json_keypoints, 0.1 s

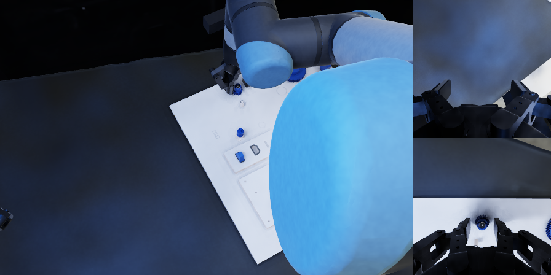R 598 -168 38, 0 0 -100, 26 -96 0, 35. L 334 241 304, -1 -1 -100, -68 -73 1, 85. Camera 148 -1 748, 43 -9 -90, -21 -98 0
{"right": {"points": [597.7, -168.3, 157.7, 590.6, -141.8, 37.7, 605.2, -194.9, 37.8]}, "left": {"points": [335.6, 242.1, 424.2, 298.5, 203.0, 304.8, 370.2, 279.7, 303.6]}}

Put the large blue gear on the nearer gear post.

{"right": {"points": [597.6, -168.3, 157.7, 588.9, -136.4, 37.7, 606.4, -200.3, 37.7]}}
